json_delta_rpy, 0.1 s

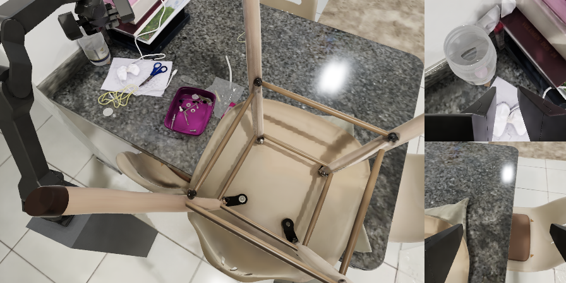R 348 -391 277, 76 2 -65, 2 -100 0, 86. L 492 524 164, 38 44 -81, 76 -65 1, 21. Camera 21 -10 648, 43 17 -89, 36 -93 0

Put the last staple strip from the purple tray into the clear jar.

{"left": {"position": {"x": -1.9, "y": -34.0, "z": -12.4}, "rotation": {"roll": 0.1, "pitch": 0.1, "yaw": -4.1}}}
